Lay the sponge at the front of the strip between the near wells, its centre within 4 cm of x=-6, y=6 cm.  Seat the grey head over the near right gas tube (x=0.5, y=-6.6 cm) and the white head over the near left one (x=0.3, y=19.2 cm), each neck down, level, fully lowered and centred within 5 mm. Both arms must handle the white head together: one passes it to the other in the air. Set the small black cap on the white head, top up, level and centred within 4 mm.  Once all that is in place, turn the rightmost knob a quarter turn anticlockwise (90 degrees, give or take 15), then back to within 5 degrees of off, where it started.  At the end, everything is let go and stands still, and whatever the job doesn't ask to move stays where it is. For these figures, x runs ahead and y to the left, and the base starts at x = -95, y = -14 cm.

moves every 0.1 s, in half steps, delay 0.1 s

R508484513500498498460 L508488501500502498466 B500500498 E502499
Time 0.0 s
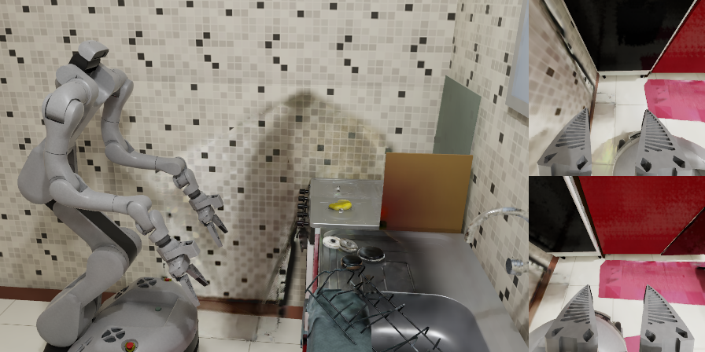C520 R446762645553585496487503401119e329659670 L456765763549587498488504401119e342658785 E500536

R513466527501494496460 L514476502497502494466
R521442552501490494472 L526450501497506488484
R526424565501486492500 L539430503494508485500
R529418569501486490500 L545420507494508483500
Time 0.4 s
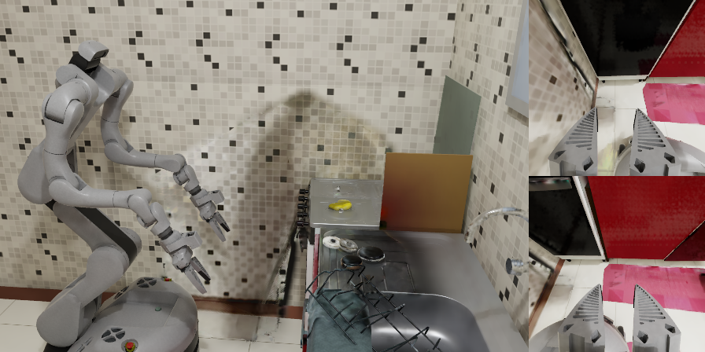C520 R450752653557582499492504400072e327658671 L461758763554584494485503401083e341658787 E500536

R526420565501486490500 L543422509496508482500
R526420563501486492500 L543422505496508480500
R528420563501486492500 L543422505494508481500
R534416564501486490500 L543422503494508483500
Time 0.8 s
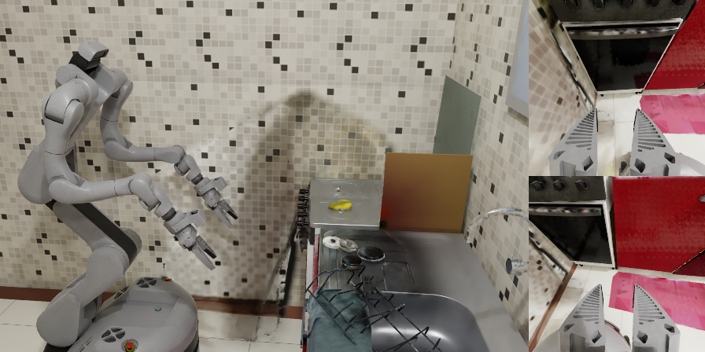C520 R456735667562578506503505400071e326658671 L470742764564576488480501402084e338656793 E500536

R536414564499486490500 L545422505496508482500
R536412566499486490500 L547418504494508481500
R538410564501486488500 L547416504494510481500
R538412562501486488500 L545418503496510482500
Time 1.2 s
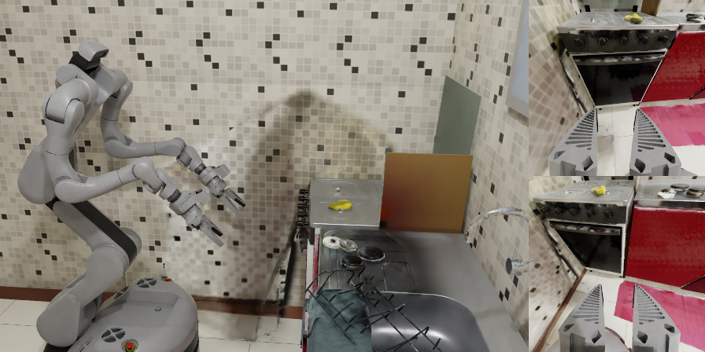C520 R463718681566574513513505401071e329658672 L479726765572567481475500403084e338654797 E500536

R536414562501486490500 L545420503496508482500
R536412564501486490500 L549418502494508481500
R538410564501486488500 L549416502494508481500
R538410566501486488500 L547416502496508480500
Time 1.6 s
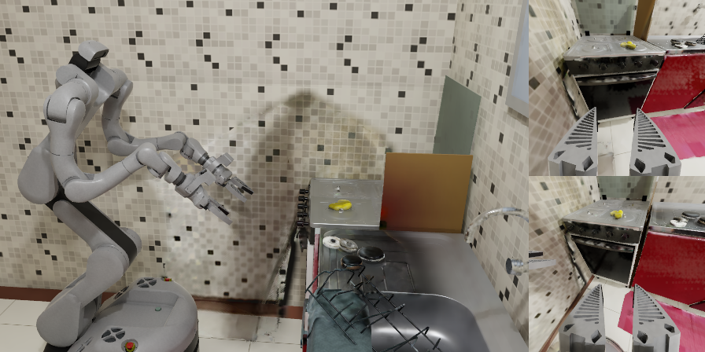C520 R470701694570568520523504403071e335658673 L487710766578557474469499405084e339652802 E500536

R538412564501486490500 L548414500496510480500
R537410568501486492500 L548414500494510481500
R534406578503484494500e539462604 L549416504494508481500
R528414581503484494500e538464582 L537438504496506486500
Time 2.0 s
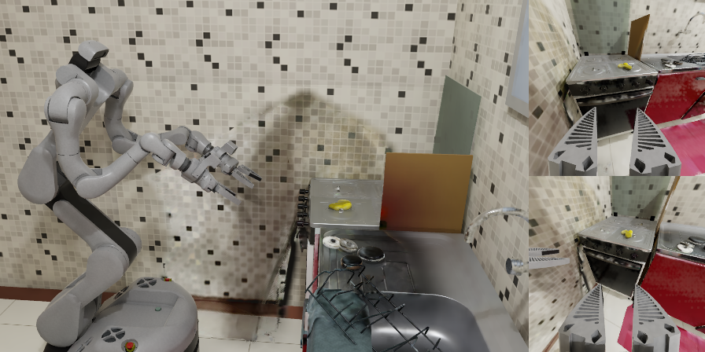C520 R477686704574563526532501405071e341656679 L496694766583545467463500407084e342651805 E500536

R525418575503486494500e537472558 L526456501497504490500
R518452544503492496500 L514478500499502494500
R508486513 L506490499
hold
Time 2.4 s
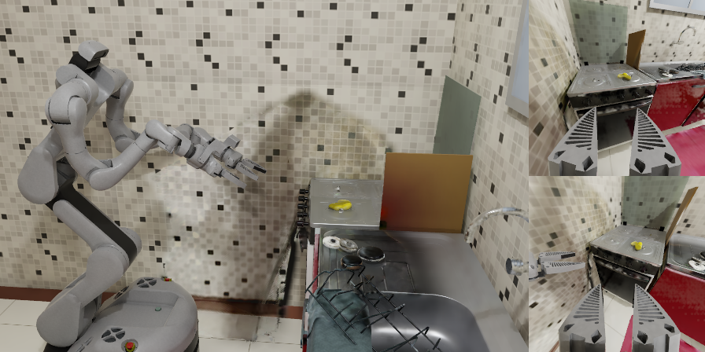C520 R480675714574560532538502408071e346652689 L500686766585540465461501408084e344651806 E500536

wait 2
B505500499
B510500499
B515501499
B518501500
B520502500
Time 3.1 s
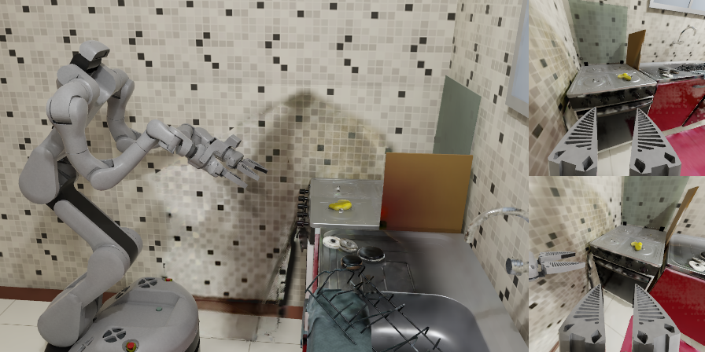C520 R482675714574560532538502408071e348652689 L502686766585540465461501408084e346651806 E500536

B521502500
B521502500
B522503500
B522503500
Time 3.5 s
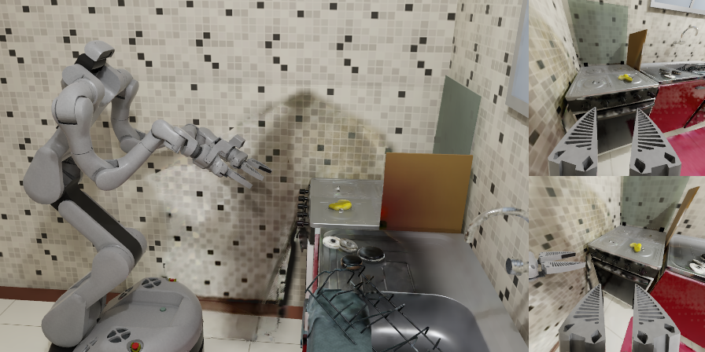C520 R487675714574560532538502408071e353652689 L507686765585540465461501408084e350651805 E500536

B522503500
B522503500
B521503500
B521503500
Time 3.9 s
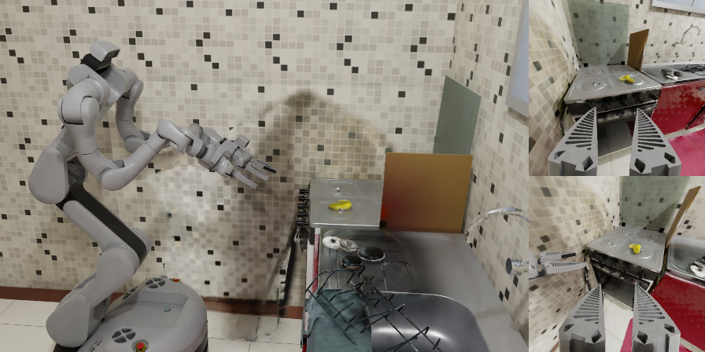C520 R492675714574560532538502408071e358652688 L512686765585540465461501408084e356651805 E500536

B521503500
B521503500
B522503500
B522503500
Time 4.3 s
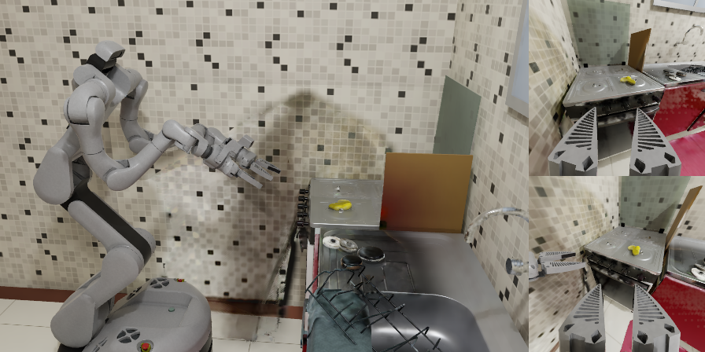C520 R497675713574560532538502408071e363652688 L517686765585540465461501408084e361651805 E500536

B522503500
B522503500
B521503500
B521503500
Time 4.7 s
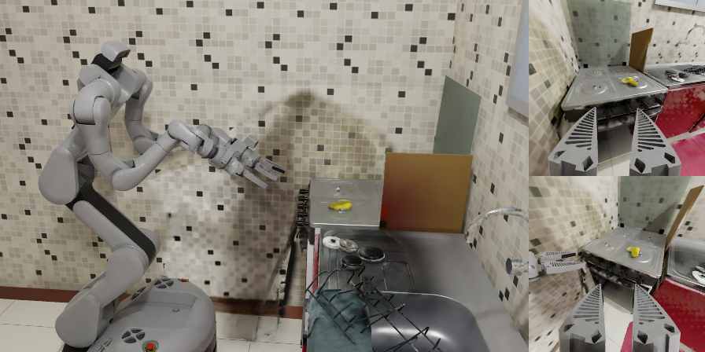C520 R502675713574560532538502408071e368652688 L522686765585540465461501408084e366651805 E500536

B521503500
B521503500
B522503500
B522503500
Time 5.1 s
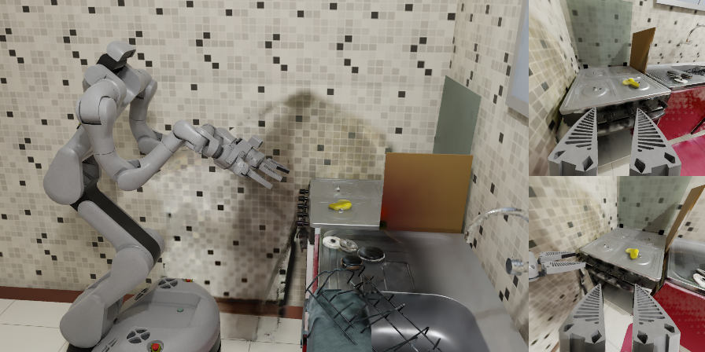C520 R507675713574560532538502408071e373652688 L527686764585540465461501408084e371651804 E500536

B522503500
B522503500
B521503500
B521503500
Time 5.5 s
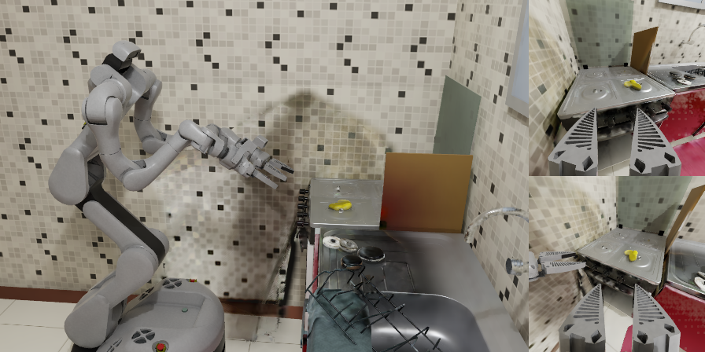C520 R512675713574560532538502408071e378652687 L532686764585540465461501408084e376651804 E500536

B521503500
B521503500
B522503500
B522503500
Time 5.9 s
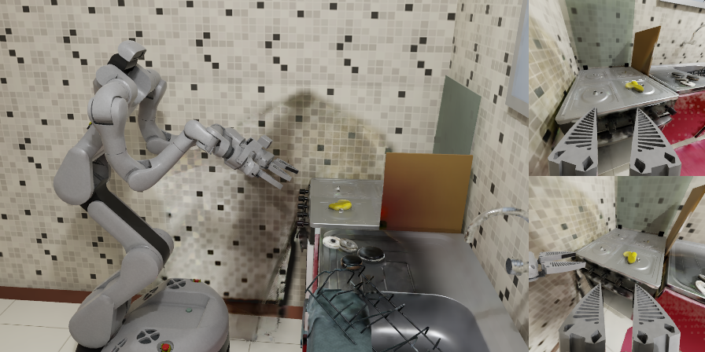C520 R517675712574560532538502408071e383652687 L537686764585540465461501408084e381651804 E500536

B522503500
B522503500
B521503500
B521504500
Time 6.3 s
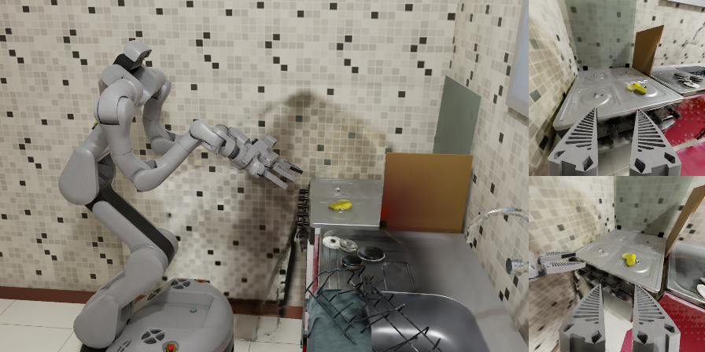C520 R522675712574560532538502408071e388652687 L542686764585540465461501408084e386651804 E500536

B521504500
B521503500
B522503500
B522503500
